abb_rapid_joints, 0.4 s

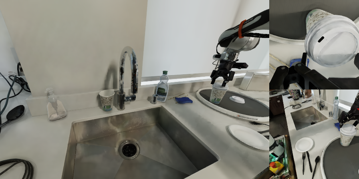R joints -22 22 -7 -91 13 100 -107, 554 -251 153, -12 27 -96, -95 26 19, 84. Camera 122 550 395, 84 -36 -40, -37 -93 5
MoveAbsJ [-22.4,22.2,-7.3,-90.7,13.1,99.6,-107.2], vmax, fine, tool0;
g_MoveTo 84.2;

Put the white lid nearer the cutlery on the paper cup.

MoveAbsJ [-23.1,22.4,-6.9,-90.2,12.9,99.3,-107.2], vmax, fine, tool0;
g_MoveTo 74.5;
